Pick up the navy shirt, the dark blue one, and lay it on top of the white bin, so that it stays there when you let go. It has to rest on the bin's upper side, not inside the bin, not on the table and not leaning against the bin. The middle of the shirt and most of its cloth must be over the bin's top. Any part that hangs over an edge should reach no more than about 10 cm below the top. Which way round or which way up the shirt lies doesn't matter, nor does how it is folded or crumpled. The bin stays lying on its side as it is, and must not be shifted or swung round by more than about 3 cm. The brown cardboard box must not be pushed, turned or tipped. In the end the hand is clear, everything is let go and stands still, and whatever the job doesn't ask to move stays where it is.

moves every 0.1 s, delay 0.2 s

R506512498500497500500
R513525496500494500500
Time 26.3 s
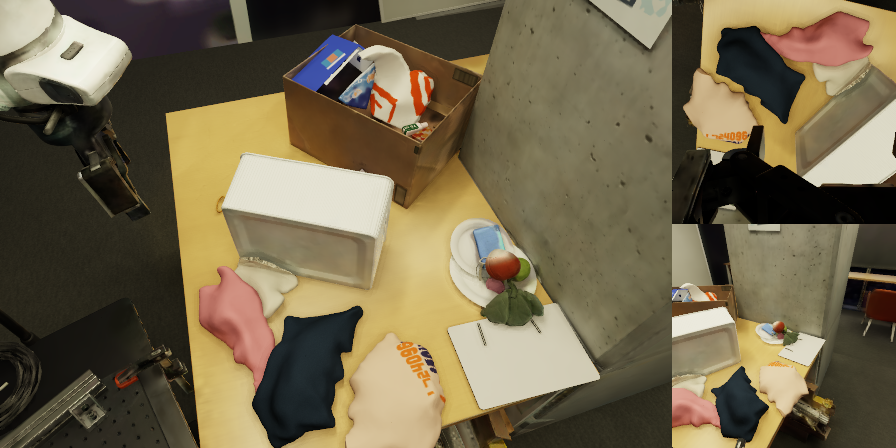C552 R435606343511599507451499587089e346540250

R520536494500491500500
R525543493500490500500
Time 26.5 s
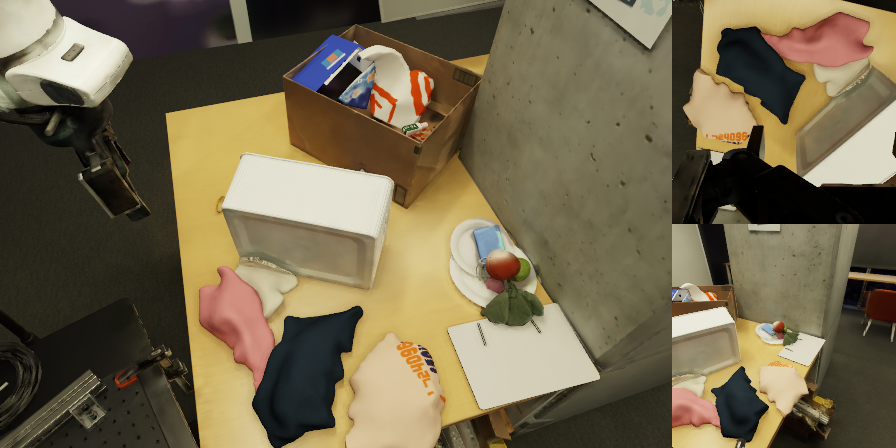C552 R435608343511599507451499587089e346540250

R527545492500489500500
R520532494500492500500
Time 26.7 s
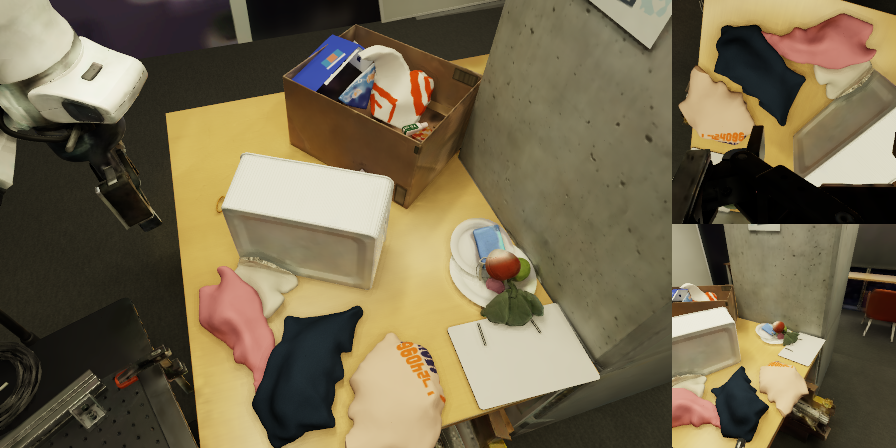C552 R438613342510599507447499585089e348540251

R520531494500492499500
R521531494500491499500
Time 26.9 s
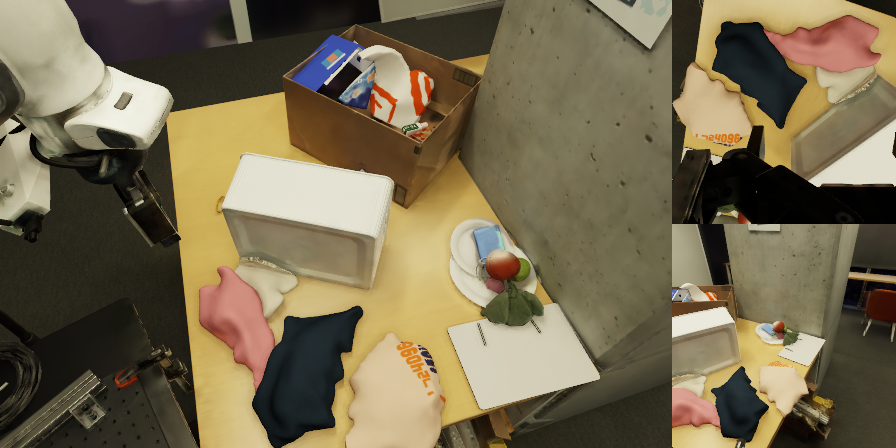C552 R441620341509599507443499582089e350539252

R524536493500489499500
R520529493499492499500
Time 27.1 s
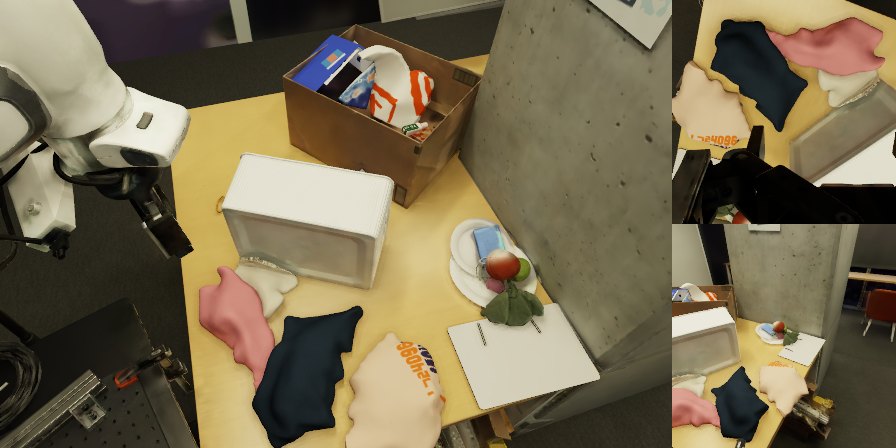C552 R443624341508599508441499580089e352539253

R522531493499492499500
R523533493499491498500
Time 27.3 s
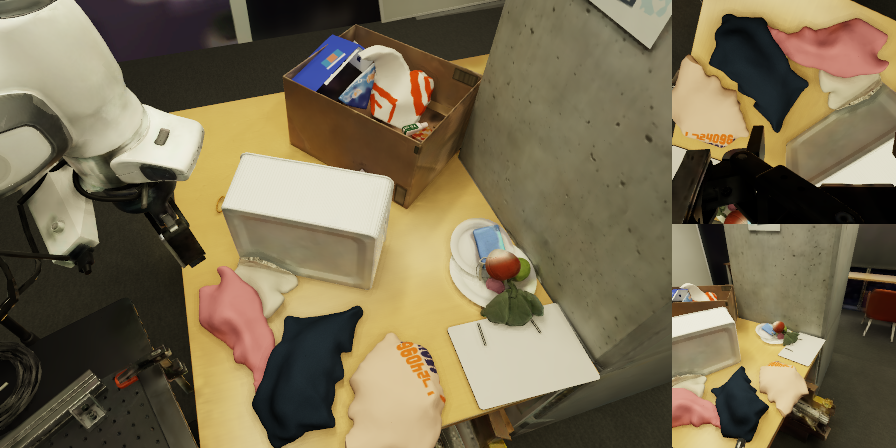C552 R446629340507599508437498578089e354539254

R526538492499489498500
R522530492499492498500
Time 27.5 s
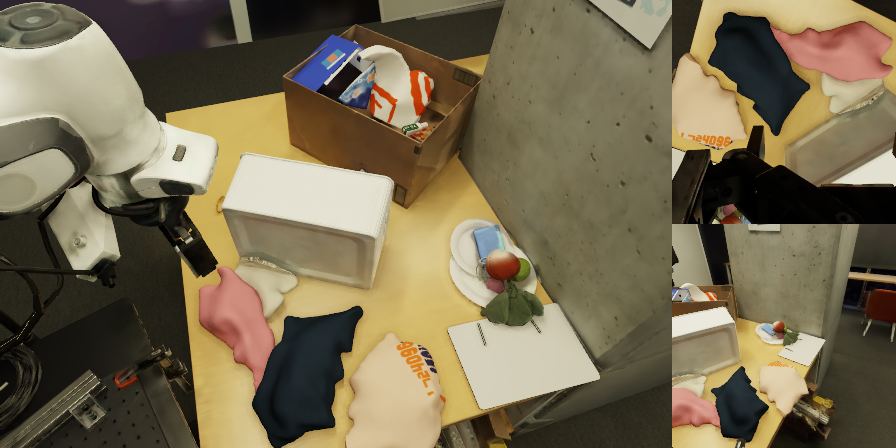C552 R448634340507599508434498575089e357539256

R523532492499491498500
R524533492499490498500
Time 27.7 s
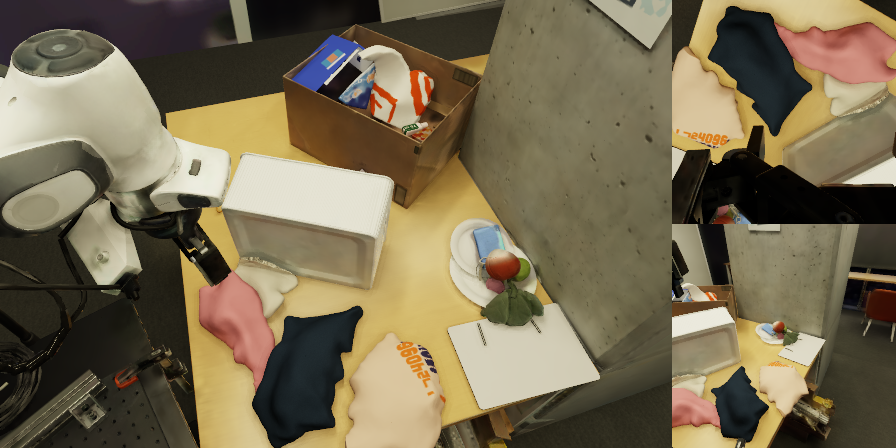C552 R451640339507599508431498572089e360539257

R527538491499489498500
R522529492499492499500
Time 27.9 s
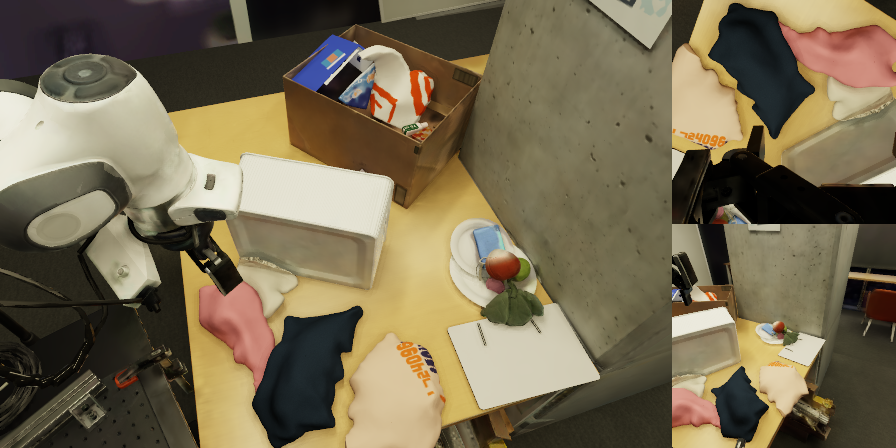C552 R453644338506599508428499570089e363539259

R523532492499492499500
R525533493499491499500
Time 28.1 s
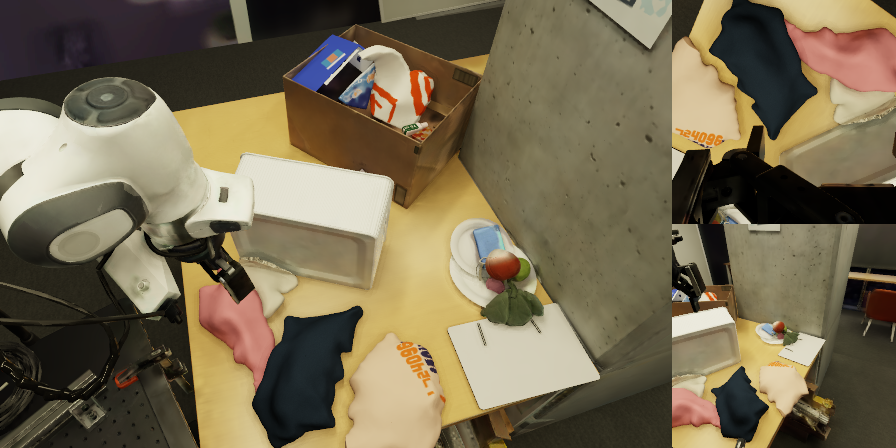C552 R456650337506599509425499566089e366539261

R527537493500489498500
R523529494500492499500
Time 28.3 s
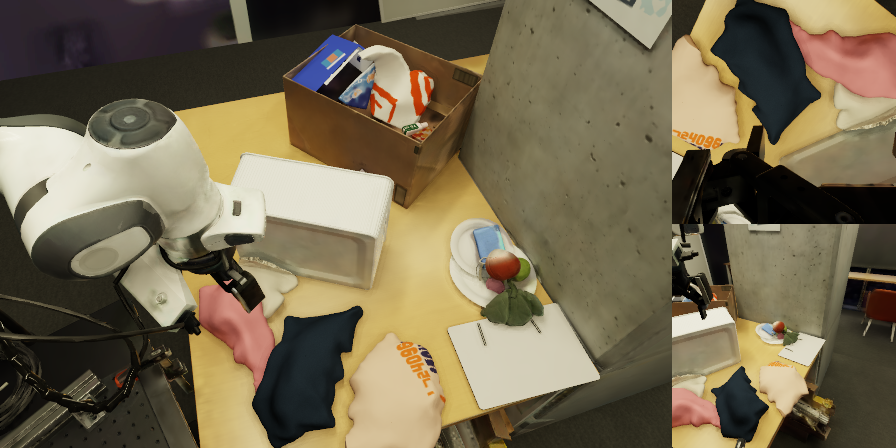C552 R458654336505600508423499564089e370540263

R523532494500492499500
R524534495500491499500
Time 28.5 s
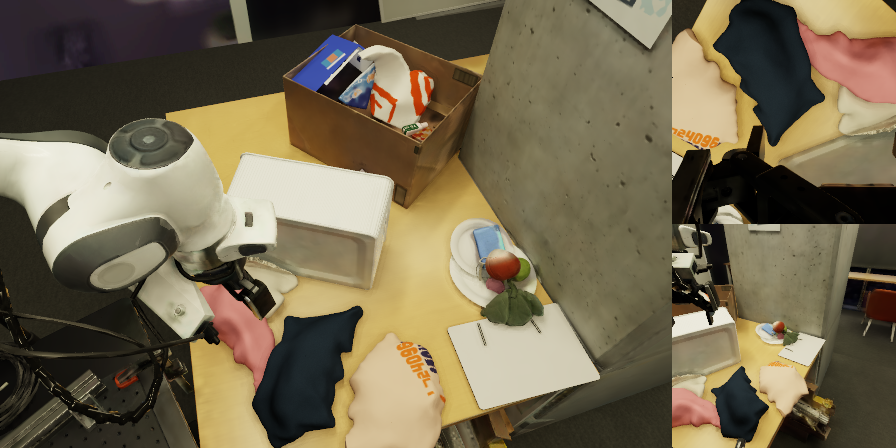C552 R461660335505600508420499560089e373540265

R527537496500490499500
R523529498500492499500
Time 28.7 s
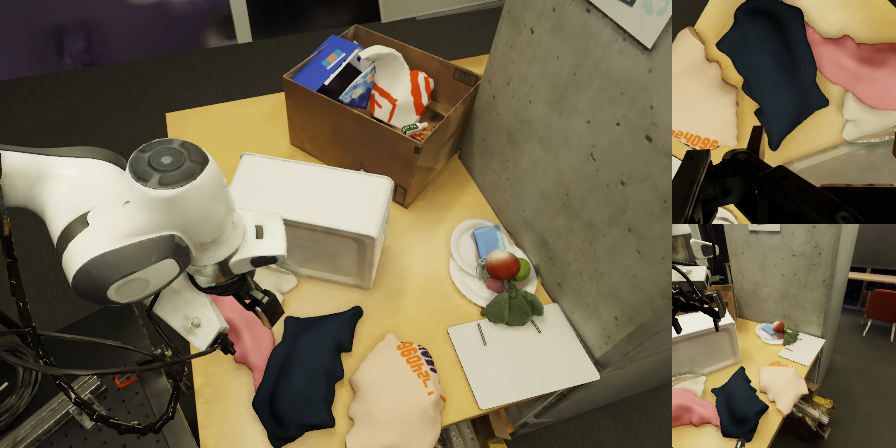C552 R463665334505600508418500557089e377541267

R523532499501492500500
R524534500501492500500
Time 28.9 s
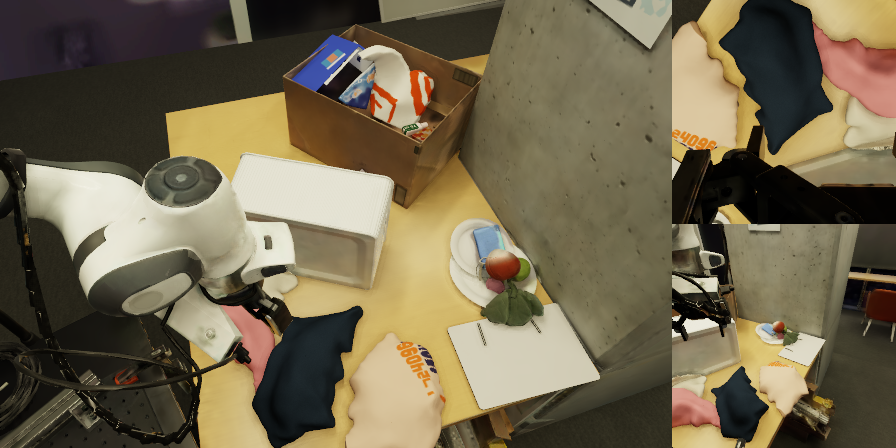C552 R465670333505600508415500553089e380543269

R525539499501491500500
R522531500501494500500
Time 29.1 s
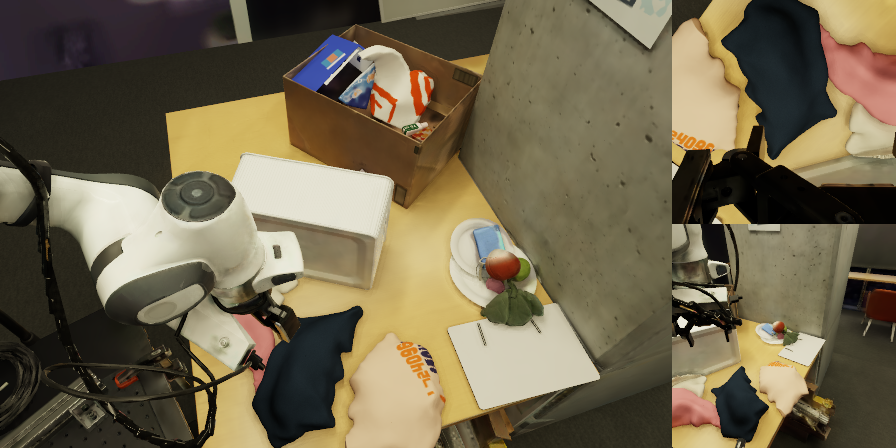C552 R467675332504600507413500550089e384544272

R521534501501494500500
R521536502502493500500
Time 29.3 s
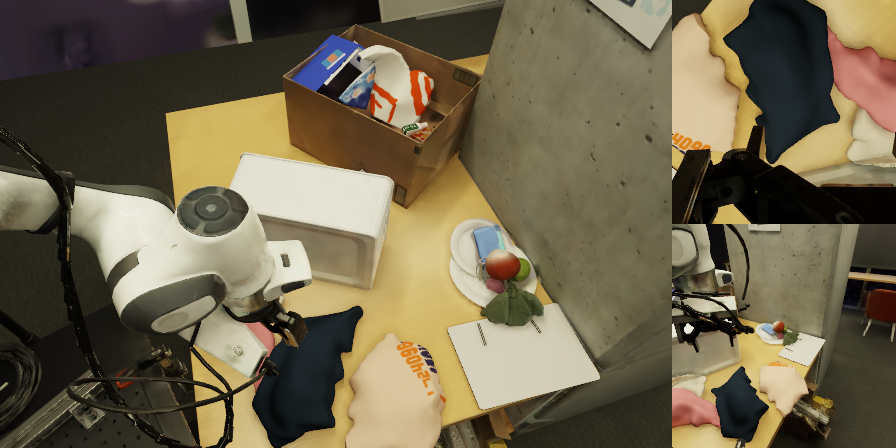C552 R469681332504600507411500546089e388546274

R521541503502492499500
R518532503502494499500
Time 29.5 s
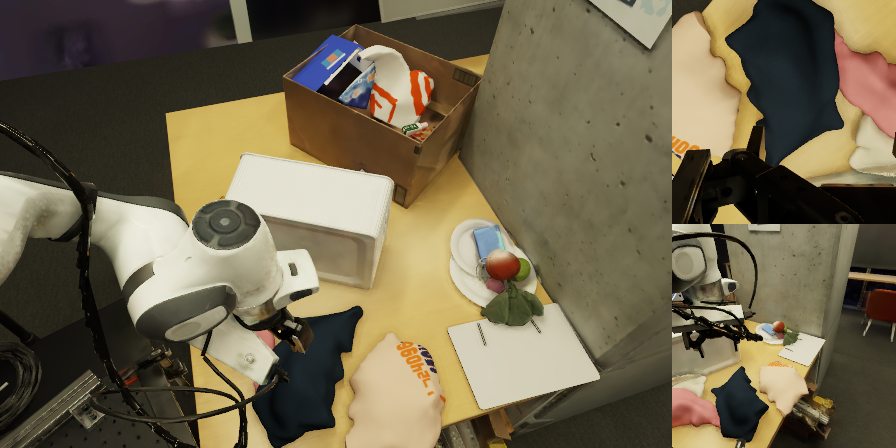C552 R471686331503600507410500543089e392548276

R517535504501494500500
R516538505501494500500
